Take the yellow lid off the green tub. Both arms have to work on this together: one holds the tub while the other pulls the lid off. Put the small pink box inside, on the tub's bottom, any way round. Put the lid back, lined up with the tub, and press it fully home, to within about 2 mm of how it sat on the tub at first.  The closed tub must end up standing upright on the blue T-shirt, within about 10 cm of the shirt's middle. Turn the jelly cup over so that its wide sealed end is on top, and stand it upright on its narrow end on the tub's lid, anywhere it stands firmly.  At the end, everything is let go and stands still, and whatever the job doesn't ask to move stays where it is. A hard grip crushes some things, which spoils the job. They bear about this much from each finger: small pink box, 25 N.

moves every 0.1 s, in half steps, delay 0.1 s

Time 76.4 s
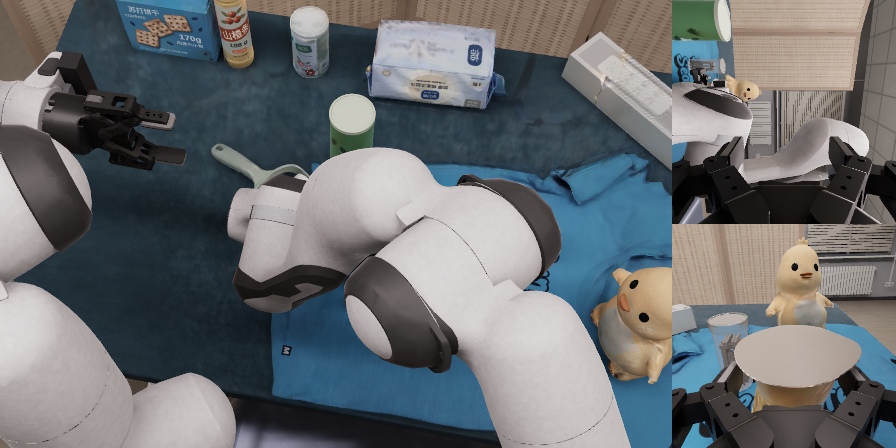C564 R542784376597517482481500402085e523680331 L447726395598500482500400501076e420649326

R476498502
R454498507
R435496510
R429500509
R436504506
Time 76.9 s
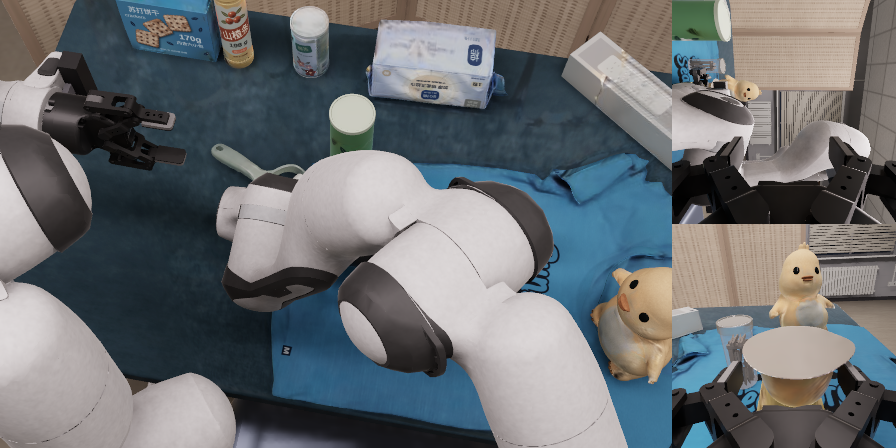C564 R537782378597517484483503401085e522681330 L447726395598500482500400501076e420649326

R445506502494504503500
R458504502493506503500
R465502500493506503500
R471502499493506503500
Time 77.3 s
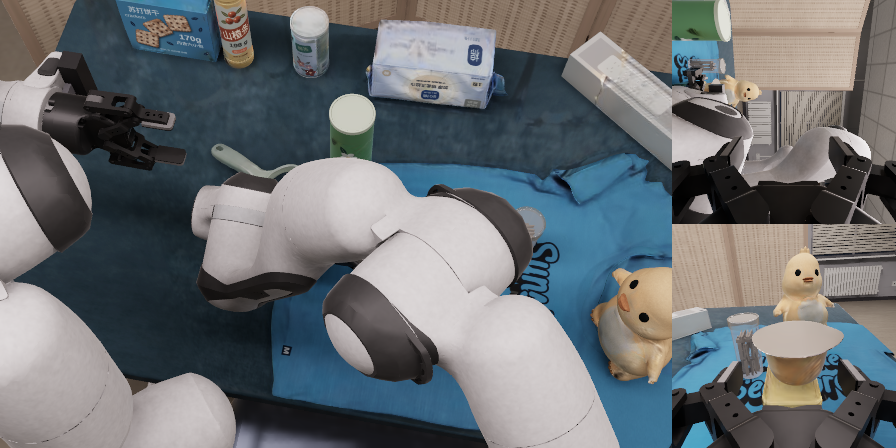C564 R530781379598516485485503401085e518684329 L447726395598500482500400501076e420649326

R473502497493506503500
R475504495493506503500
R475504495493506503500
R475504495493506503500
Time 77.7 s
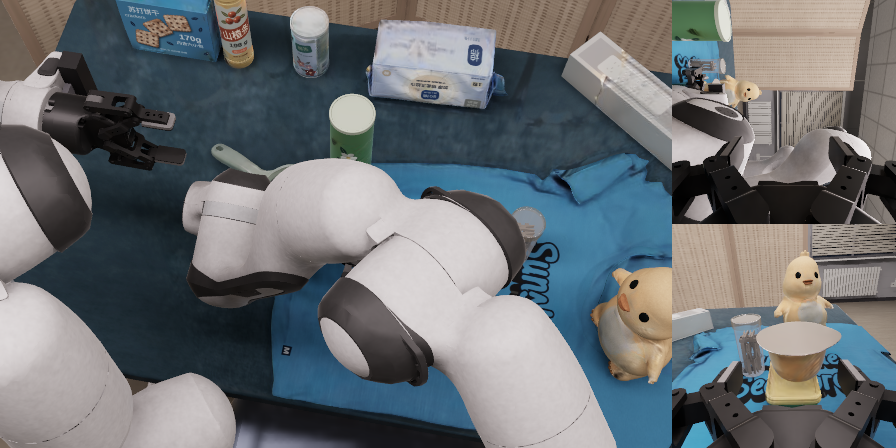C564 R527780380598516485484503401085e517685329 L447726395598500482500400501076e420649326

R480506494494506503500
R484508493495506505500
R491510494493506505500
R493510493493506505500
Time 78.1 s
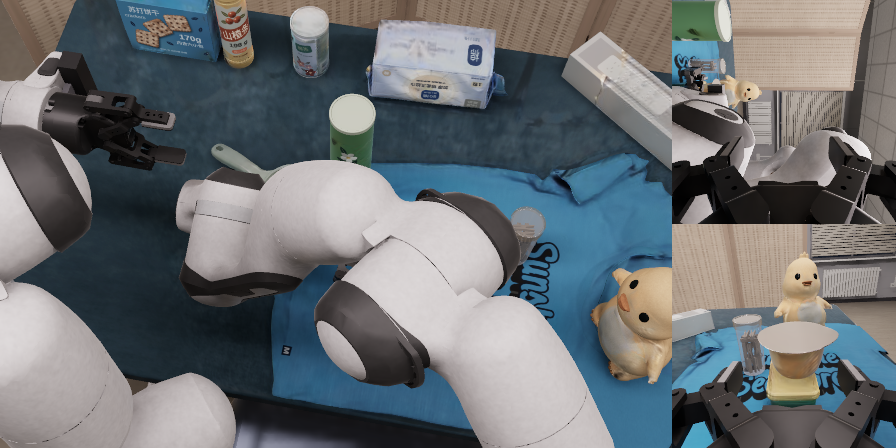C564 R525779380598516485484503401085e516686329 L447726395598500482500400501076e420649326

R493510493493506503500
R494510491493506503500
R495508495494504503500
R497506496
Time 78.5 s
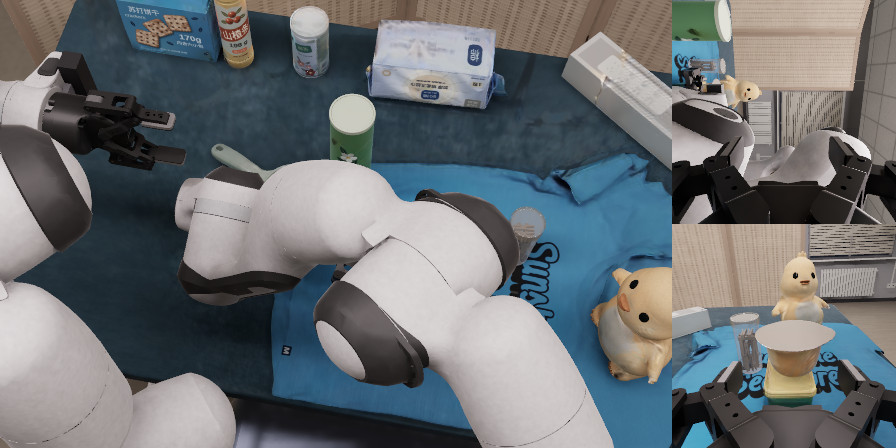C564 R524780380597516483483501401085e516686329 L447726395598500482500400501076e420649326

R498504498
hold
hold
hold
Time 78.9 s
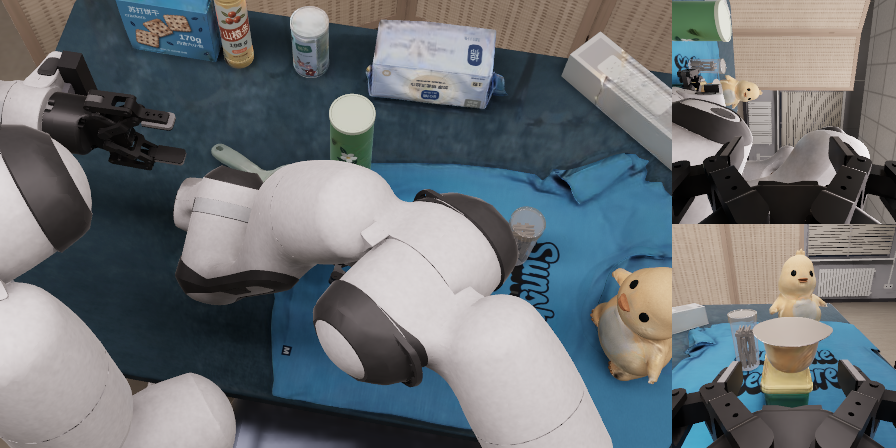C564 R523780379597517482482500402085e516687330 L447726395598500482500400500076e420649326

hold
hold
hold
hold
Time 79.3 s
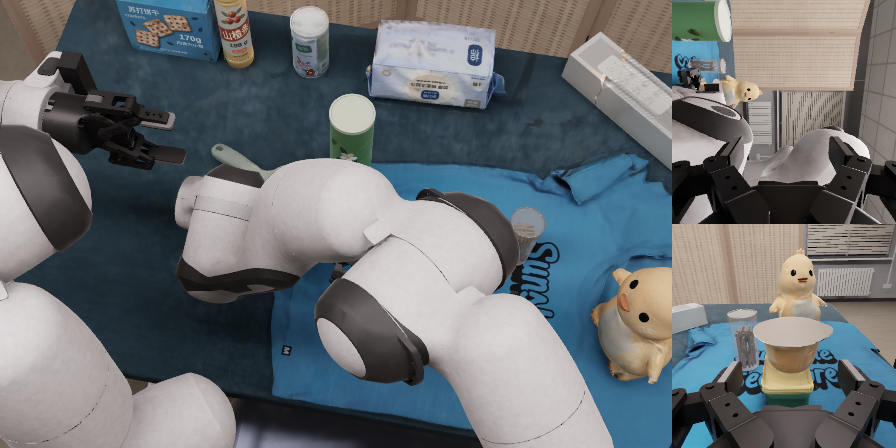C564 R524780379597517482482500402085e516687330 L447726395598500482500400500076e420649326

hold
hold
hold
hold
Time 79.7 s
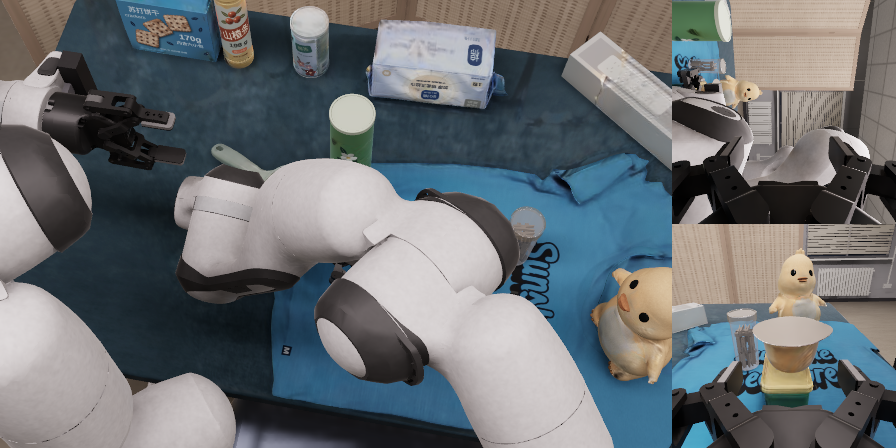C564 R524781379597517482482500402085e516687330 L447726395598500482500400500076e420649326

hold
hold
hold
hold
